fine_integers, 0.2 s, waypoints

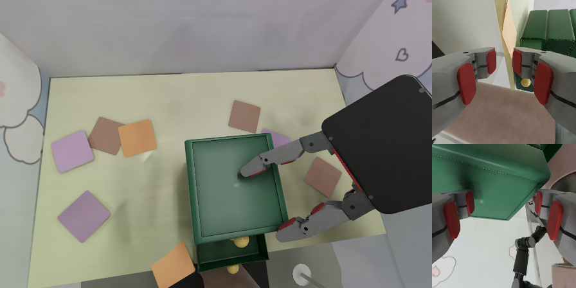R 274 -36 246, -26 61 -75, -94 -33 6, 106. L 67 159 7, 81 -49 -33, 28 -17 94, 33. Camera 285 102 629, 26 -14 -95, -11 -99 12
27371,-3611,24628,-21379,15443,8587,10562,6700,15873,702,17164,9616,6826,3277

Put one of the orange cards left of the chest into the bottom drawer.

27367,-3614,24633,-21380,15445,8587,10555,6702,15873,705,17161,9606,6829,4075
